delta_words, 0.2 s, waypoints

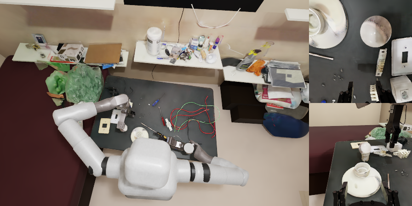R 12 1138 168, -94 21 28, 29 0 96, 70. L -169 1135 345, 0 100 0, -97 0 23, 46. Camera 1238, 2 93 36, 100 -2 0

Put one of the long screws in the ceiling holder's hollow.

R right 0 tipaway 0 open 1 L right 14 down 4 away 24 ccw 2 close 4
